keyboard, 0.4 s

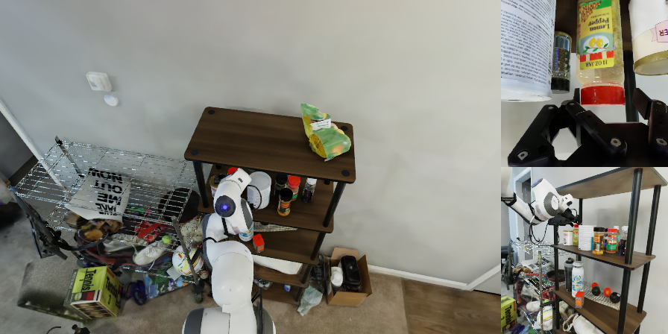R -77 983 792, 1 55 84, -100 1 1, 69. Camera 1469, 0 76 65, 100 0 0

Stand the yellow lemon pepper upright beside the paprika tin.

> x1
